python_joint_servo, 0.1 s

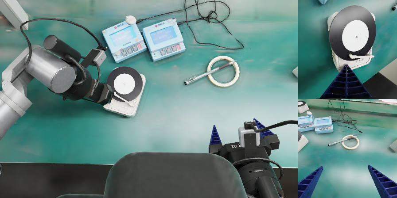R joints 47 -22 14 -142 -7 30 -89, 246 -218 141, 80 13 -58, 17 -98 2, 103. L joints -34 42 -38 -89 70 74 74, 320 119 55, -6 -42 -90, -29 -86 42, 0. Camera 131 3 1152, 18 0 -98, 1 -100 0
right.servo_j([0.821, -0.380, 0.245, -2.481, -0.117, 0.531, -1.547])
right.gripper.move(0.103)
left.servo_j([-0.587, 0.736, -0.657, -1.560, 1.227, 1.297, 1.294])
left.gripper.move(0.000)

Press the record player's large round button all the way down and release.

left.servo_j([-0.587, 0.736, -0.658, -1.562, 1.225, 1.297, 1.293])
